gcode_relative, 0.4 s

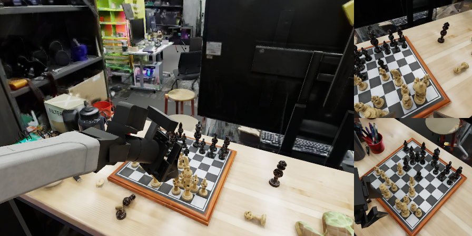R 324 -71 161, 75 -39 -53, -47 -88 0, 60. Camera -73 -256 566, 81 33 -49, 39 -92 3

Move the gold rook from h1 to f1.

G91 G1 X0.2 Y-0.2 Z1.4 A0.0 B-0.2 C0.0 S60.2
